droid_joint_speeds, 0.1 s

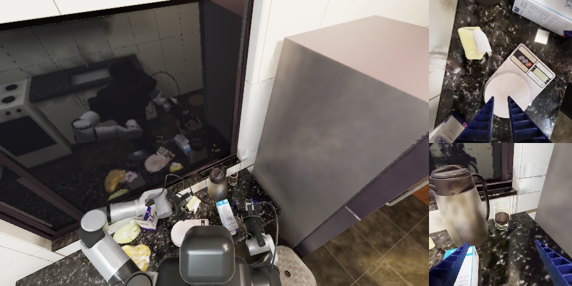R joints 9 -20 5 -135 -11 40 -82, 443 -215 182, 96 16 -25, 17 -99 1, 103. L joints 79 144 88 -121 93 56 66, 364 136 177, 20 -24 -95, -72 -69 2, 23. Camera -59 -53 1253, 67 0 -74, -1 -100 -2

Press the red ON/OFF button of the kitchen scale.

[0.00, 0.00, 0.00, 0.00, 0.00, 0.00, 0.00, 0.00, 0.15, 0.88, -0.22, 0.08, -0.68, -0.14, -0.35, 0.95]
